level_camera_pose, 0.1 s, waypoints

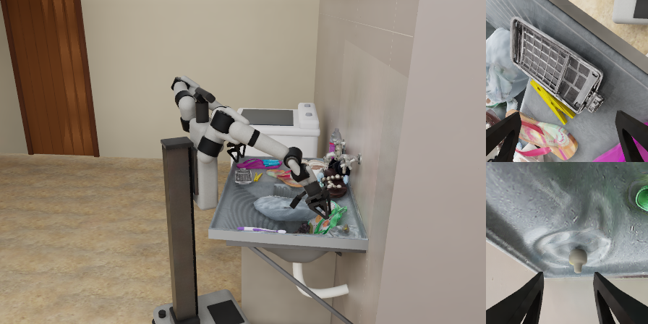R 312 726 1425, 49 84 -24, 38 4 92, 43. L -18 710 2003, 24 82 -52, -32 57 76, 82. Base. Camera 792, 0 34 94, 100 0 0
R578682606549584476538504592043 L496678751524582448468557576082 B500500500

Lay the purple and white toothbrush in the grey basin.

R567681606544586475534510593044 L496678751524582448468557576084
